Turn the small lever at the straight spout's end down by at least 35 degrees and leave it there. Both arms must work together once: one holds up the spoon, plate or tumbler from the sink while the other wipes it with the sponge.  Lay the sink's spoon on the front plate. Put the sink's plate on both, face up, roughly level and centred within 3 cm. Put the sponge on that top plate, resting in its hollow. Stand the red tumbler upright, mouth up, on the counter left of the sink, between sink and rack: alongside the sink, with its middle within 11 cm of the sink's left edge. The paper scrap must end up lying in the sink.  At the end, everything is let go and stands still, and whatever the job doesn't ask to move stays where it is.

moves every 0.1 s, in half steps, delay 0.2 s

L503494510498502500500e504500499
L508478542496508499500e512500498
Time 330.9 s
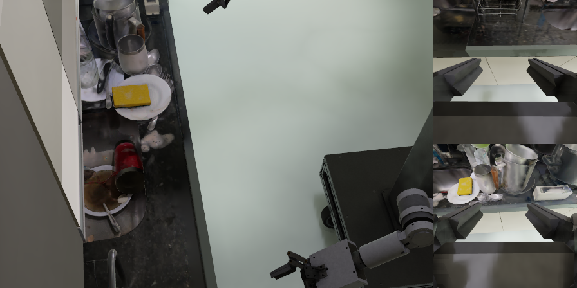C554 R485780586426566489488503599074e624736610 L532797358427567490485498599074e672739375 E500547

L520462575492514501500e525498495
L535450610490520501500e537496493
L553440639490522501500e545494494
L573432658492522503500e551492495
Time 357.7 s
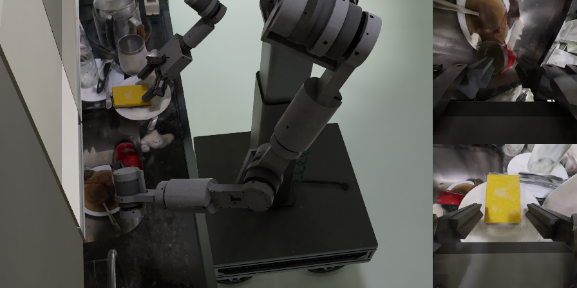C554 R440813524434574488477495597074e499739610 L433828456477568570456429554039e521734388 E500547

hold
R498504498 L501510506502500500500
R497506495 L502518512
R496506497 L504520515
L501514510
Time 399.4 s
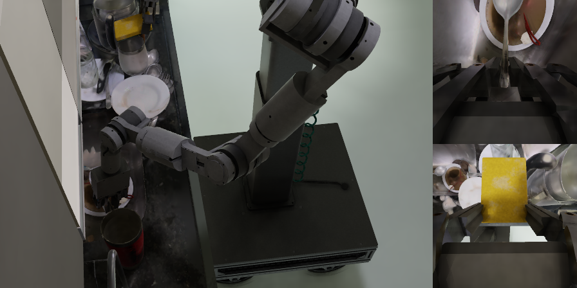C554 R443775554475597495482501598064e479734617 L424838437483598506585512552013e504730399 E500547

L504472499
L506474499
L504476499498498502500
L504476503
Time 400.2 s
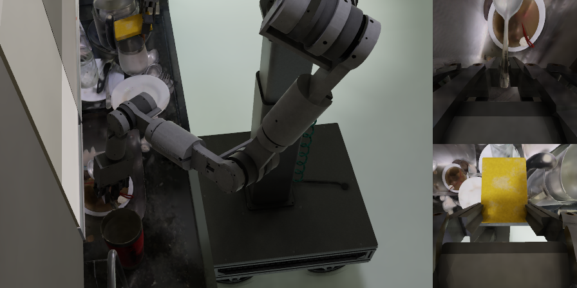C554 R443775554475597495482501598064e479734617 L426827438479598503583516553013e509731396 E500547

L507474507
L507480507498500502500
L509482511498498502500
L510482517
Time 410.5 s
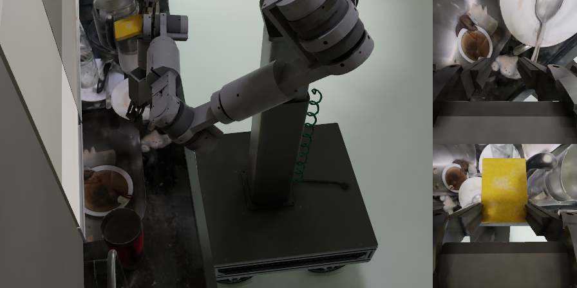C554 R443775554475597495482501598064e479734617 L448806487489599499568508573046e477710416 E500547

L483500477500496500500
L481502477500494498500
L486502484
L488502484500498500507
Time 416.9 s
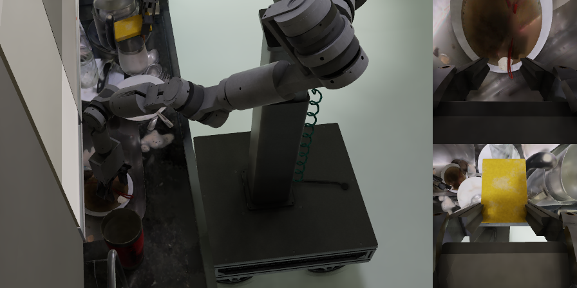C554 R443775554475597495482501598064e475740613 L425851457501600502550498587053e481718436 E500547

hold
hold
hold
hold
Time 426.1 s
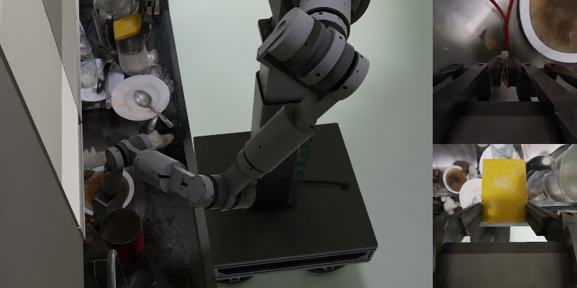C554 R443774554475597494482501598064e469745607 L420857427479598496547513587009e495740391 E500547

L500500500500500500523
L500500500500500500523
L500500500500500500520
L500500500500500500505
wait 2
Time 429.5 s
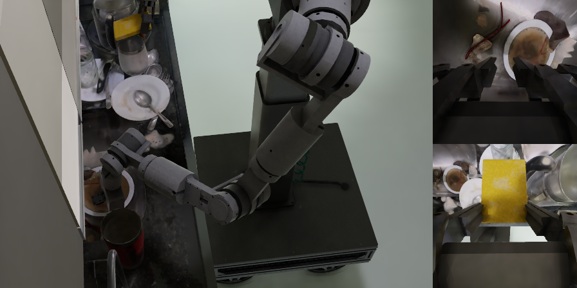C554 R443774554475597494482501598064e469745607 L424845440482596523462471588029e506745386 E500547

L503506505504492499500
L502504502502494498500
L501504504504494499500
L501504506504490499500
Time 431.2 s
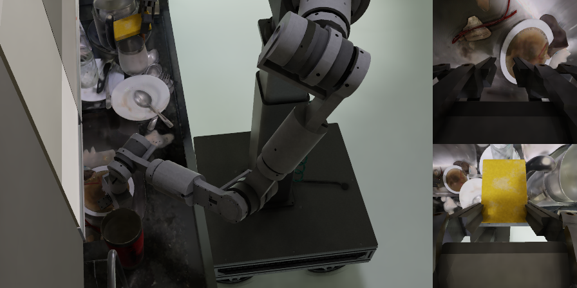C554 R443774554475597494482501598064e469745607 L425849443479594528446465577029e510748389 E500547

L501522506
L501514504
L499512504
L497514506
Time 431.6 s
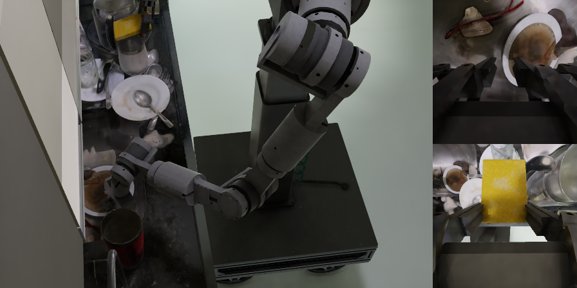C554 R443774554475597494482501598064e469745607 L427854444480594528445466576029e510748391 E500547

L497516506
L499514506
L499512504
L499508504
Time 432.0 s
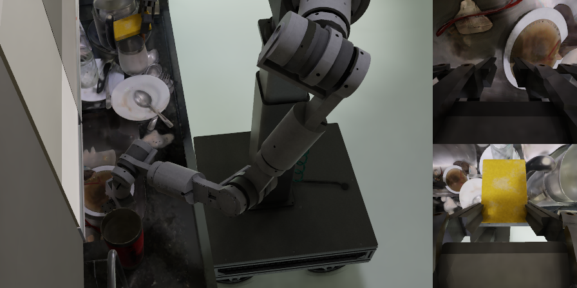C554 R443774554475597494482501598064e469745607 L427857444480594527445466576029e510748392 E500547

L498508502
L498508502
L497508504
L497508504
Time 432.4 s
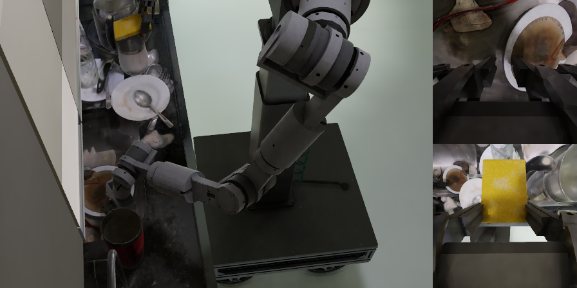C554 R443774554475597494482501598064e469745607 L427859445480594527445466576029e509748393 E500547

L500504502
L500504502
L497506504
L499504504
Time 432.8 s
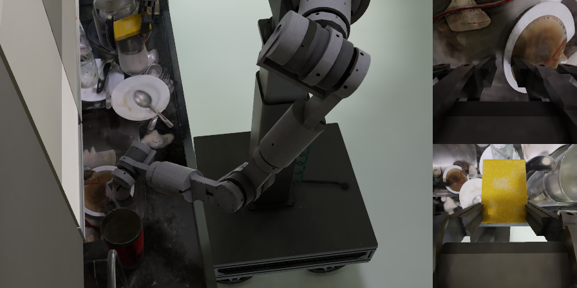C554 R443774554475597494482501598064e469745607 L426860445480594528445466576029e508748395 E500547

L497502504
L497502506
L495500507500502500493
L495500507502500500493
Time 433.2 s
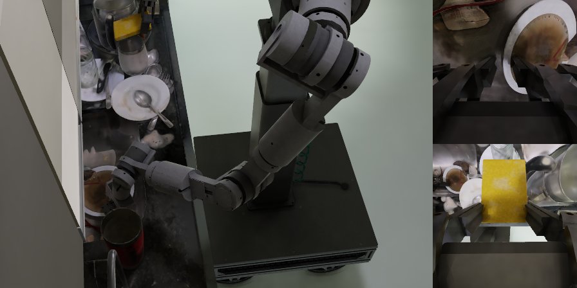C554 R443774553475597494482501598064e469745607 L426861446480594527445466576029e508748395 E500547

L498500502500500500484
L504502499500500500490
L505498497500500500495
L505500497500500500487
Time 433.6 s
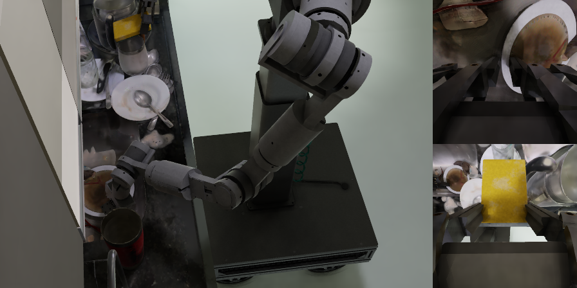C554 R443774553475597494482501598064e469745606 L426860447480594528445466576016e508748396 E500547

L500500498500500500488
L500500500500500500492
L500500500500500500492
L500500500500502500492
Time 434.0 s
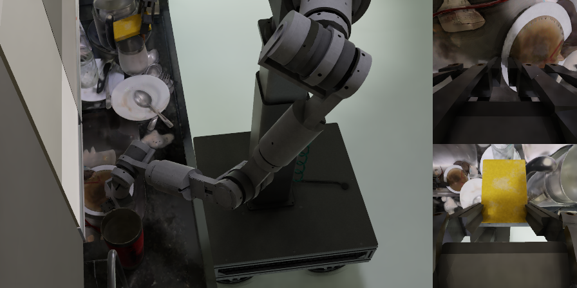C554 R443774553475597494482501598064e469745607 L425860447479594528445465576010e508748395 E500547

hold
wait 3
L497490506502500500492
L493478509504500503492
L495482505
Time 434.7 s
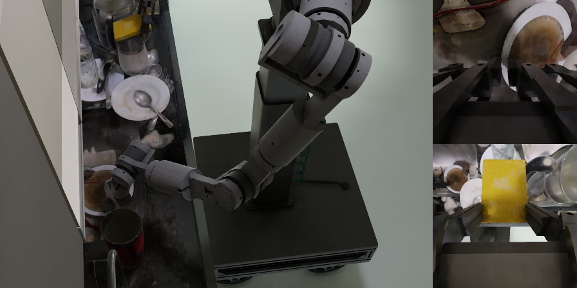C554 R443774553475597494482501598064e469745607 L425859447480594528446465576010e508748395 E500547

L495482505504500503493
L493476507507498505493
L495474507507498505493
L497484504
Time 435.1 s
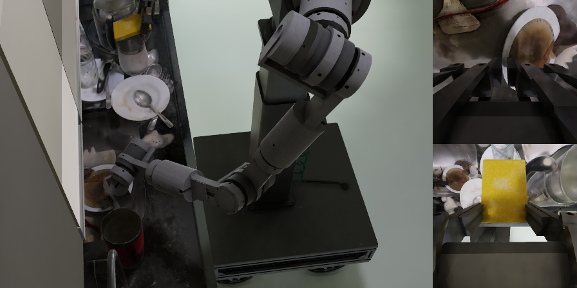C554 R443774553475597494482501598064e469745607 L424854448477592532447461575007e509748393 E500547

L495484505506500503494
L493478509511500508495
L492474511511498508495
L494476511511498508495
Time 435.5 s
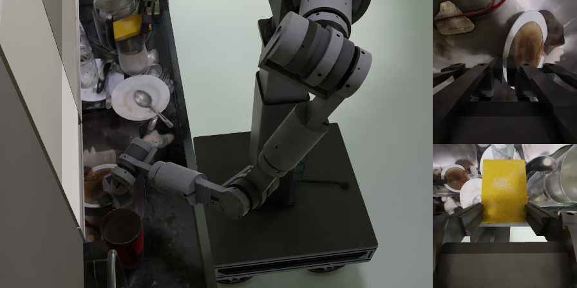C554 R443774553475597494482501598064e469745607 L423851450475590535448457573006e512748391 E500547

L497484508507500505496
L497484506507498505496
L497478510509496507496
L496474512511496508497
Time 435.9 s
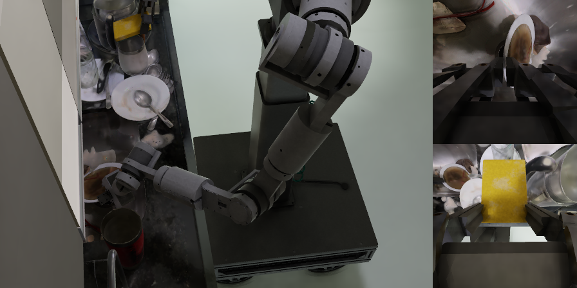C554 R443774553475597494482501598064e469745607 L422846452469586542449448569005e516749387 E500547

L496474512511498508497
L495480509509498507497
L499482510509498507497
L500478512511496510497
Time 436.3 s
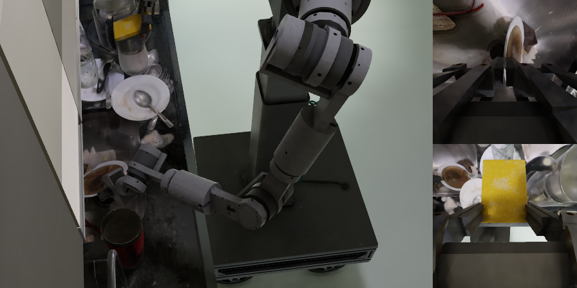C554 R443774553475597494482501598064e469745607 L421841454464580547451441564004e521750385 E500547

L500474512511494510498
L500474512511494510498
L501480510509496507498
L501480510509496507498
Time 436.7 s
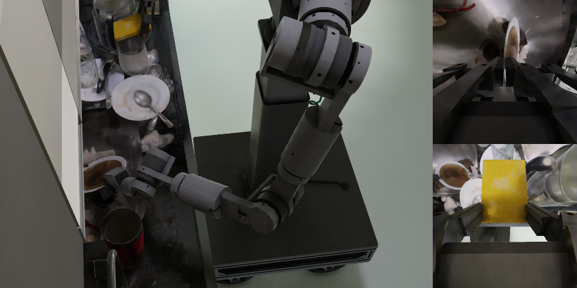C554 R443774553475597494482501598064e469745607 L421837456458575551453434558004e526751384 E500547

L502476512511496508498
L502474514511496510498
L502474512511494510498
L502478512511494508498
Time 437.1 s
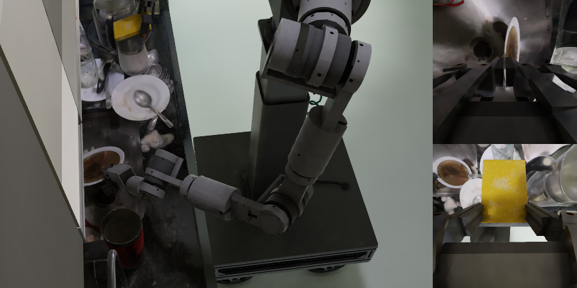C554 R443774553475597494482501598064e469745607 L421832458452568555456427552004e531752384 E500547

L505478511509496507498
L505476511509496509498
L506474513509494509498
L506476513509494507498
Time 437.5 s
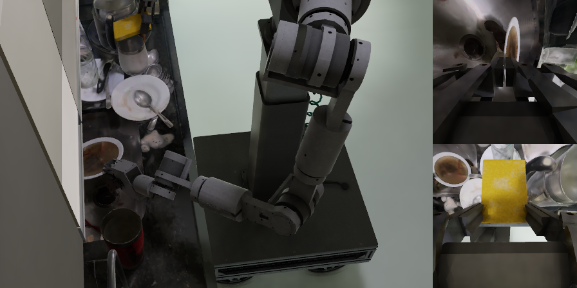C554 R443774553475597494482501598064e469745607 L421827461446561558459421545004e537752384 E500547

L506474513509496507498
L505482509507496507498
L505482509507496507498
L508478511507496507498
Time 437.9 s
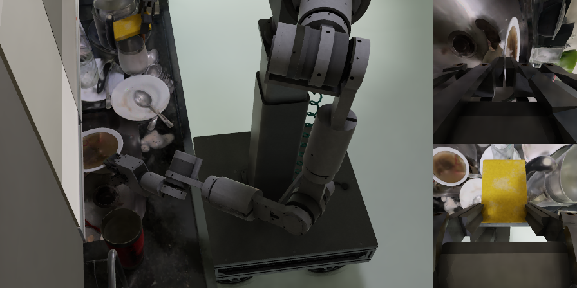C554 R443774553475597494482501598064e469745607 L422822463440554559462416538004e543753385 E500547

L508474511507496507498
L508474511507496507498
L508474511507496507498
L508476511507496507498
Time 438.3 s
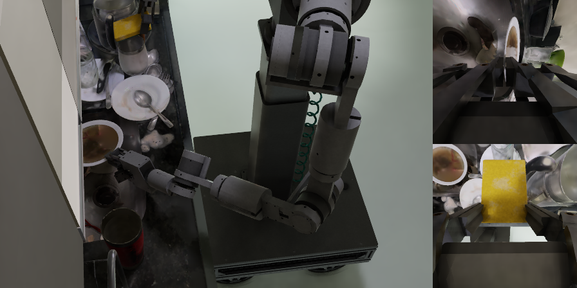C554 R443774553475597494482501598064e469745607 L424817465436548560465412533004e548753385 E500547

L507486507503498505498
L507486509503500505498
L510482514505502505498
L512480518507502505498
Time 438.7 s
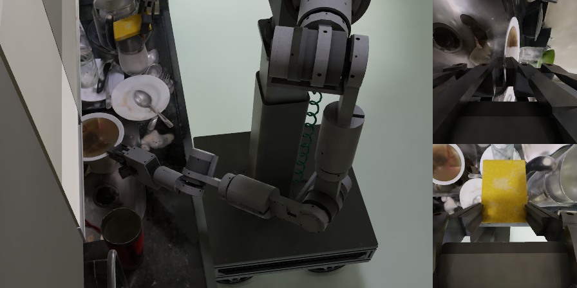C554 R443774553475597494482501598064e469745607 L426812468432542560469409528004e551752385 E500547

L512480516505500505498
L512478516505500507498
L508486511503502505498e500496486
L510492514504506503498
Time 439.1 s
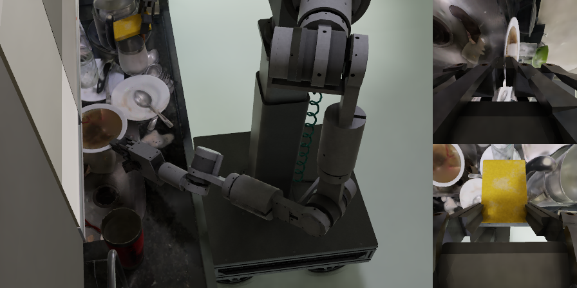C554 R443774553475597494482501598064e469745607 L428809471432537563472407525003e552752383 E500547

L513492520504508503498
L513490522502510502498
L513490522502510502498
L511492520502510502498
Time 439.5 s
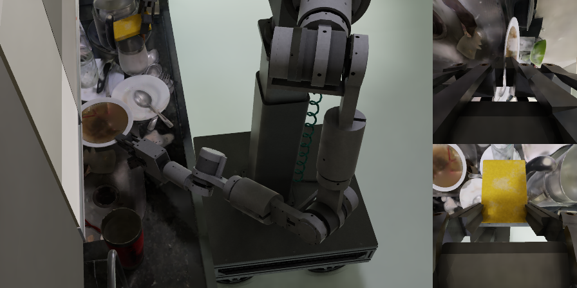C554 R443774553475597494482501598064e469745607 L432807475435535567475406524003e548749376 E500547

L511496520502512502498
L513498522500512500498
L511498522500514500498e442480469
L513498524500514502498e430474466
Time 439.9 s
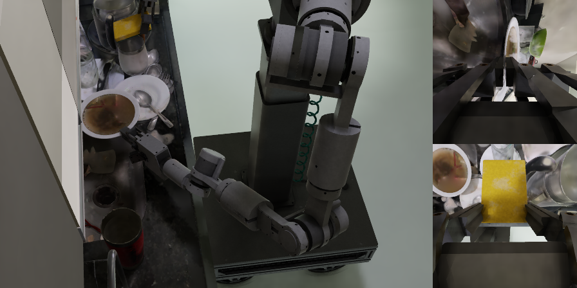C554 R443774553475597494482501598064e469745607 L435807480440534573478406526003e537745368 E500547

L511496522497516506498
L506498513500508498498
L502496512500510502498
L511498520500512500498
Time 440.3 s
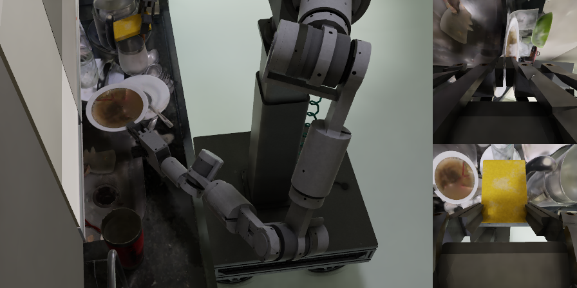C554 R443774553475597494482501598064e469745607 L438806484447534578480406527003e526741363 E500547

L509498520500512502498e452480495
L507496519500510502498
L507498519499512504498
L510500518500510500498
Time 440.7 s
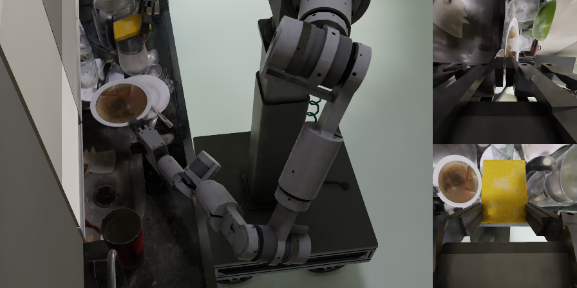C554 R443774553475597494482501598064e469745607 L440806489454534582483406529003e515737361 E500547

L503494510500508502498
L505498511500506502498
L505498511500506502498
L505498511500506500498
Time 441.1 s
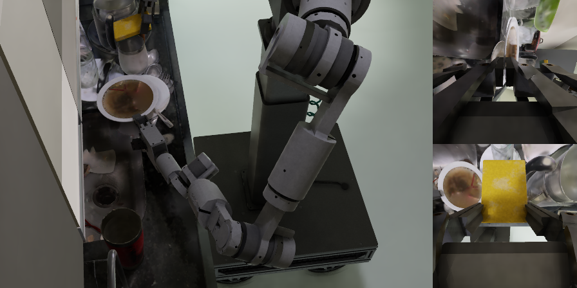C554 R443774553475597494482501598064e469745607 L442806491459533585485406530003e508734362 E500547

L505496511500506500498
L503498508500506500498
L503498508
L501498508500504502498
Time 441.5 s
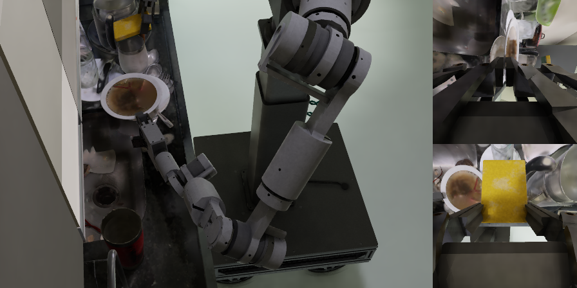C554 R443774553475597494482501598064e469745607 L444806494463534587485406530003e504733362 E500547

L503500507500504502498
L501498506500504502498
L503498507500504500498
L503498507500504500498
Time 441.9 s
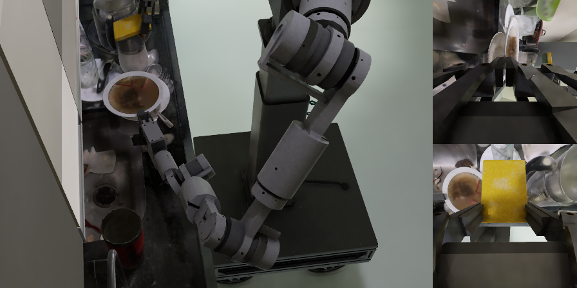C554 R443774553475597494482501598064e469745607 L444806495465534587487406531003e502732363 E500547

L503498507500504500498
L503498508500504500498
L501498508502504502498
L501498506502504502498
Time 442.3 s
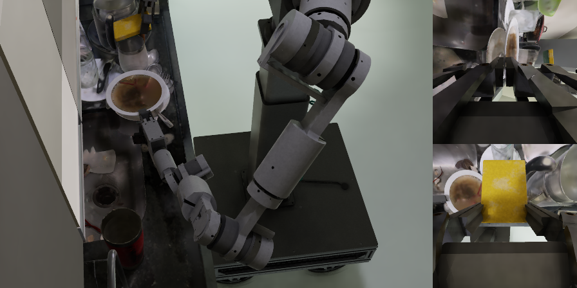C554 R443774553475597494482501598064e469745607 L445806496468534588487406531003e499730364 E500547

L503498507500504500498
L501498504
hold
hold
